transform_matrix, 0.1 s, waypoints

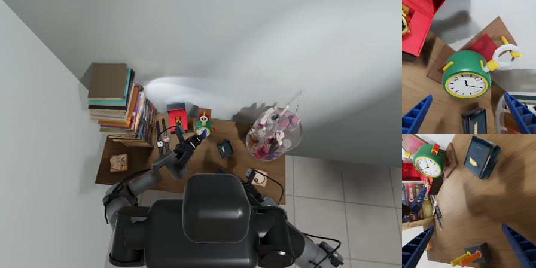R 226 -126 117, 62 47 -63, -33 -57 -75, 100. L 436 13 139, 72 -36 -59, 23 -69 69, 101. Camera 70 10 1239, 32 -1 -95, 1 -100 1
right matrix: 0.712 -0.326 0.623 0.226 -0.673 -0.570 0.471 -0.126 0.202 -0.754 -0.625 0.117; gripper: 0.100
left matrix: 0.653 0.228 0.722 0.436 0.633 -0.688 -0.355 0.013 0.416 0.689 -0.593 0.139; gripper: 0.101

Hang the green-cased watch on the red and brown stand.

right matrix: 0.713 -0.321 0.624 0.226 -0.671 -0.571 0.473 -0.126 0.204 -0.756 -0.622 0.117; gripper: 0.101
left matrix: 0.654 0.243 0.716 0.433 0.640 -0.682 -0.354 0.016 0.402 0.690 -0.601 0.138
